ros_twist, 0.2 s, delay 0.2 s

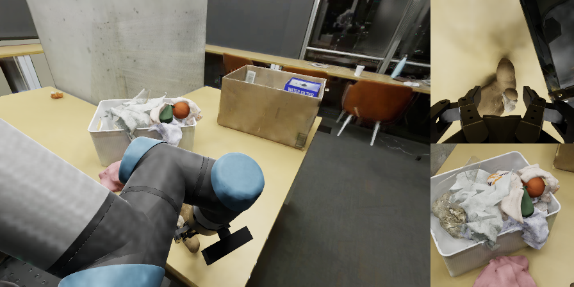R 357 -237 91, 18 36 -91, -90 44 0, 59. Camera 94 -417 549, 73 41 -54, 53 -85 7

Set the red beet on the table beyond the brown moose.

twist: {linear: {x: 0.134, y: 0.033, z: 0.056}, angular: {x: 0.08, y: 0.25, z: -0.21}}
gripper: {position: 0.059}
